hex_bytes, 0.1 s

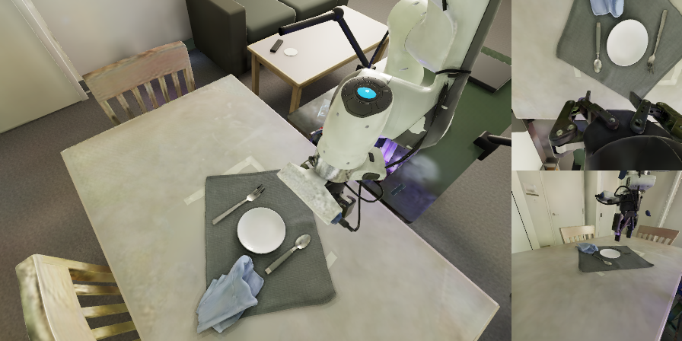R 158 580 294, 0 100 1, -62 0 79, 88. Camera 736, 0 83 56, 100 0 0

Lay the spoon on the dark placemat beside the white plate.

done
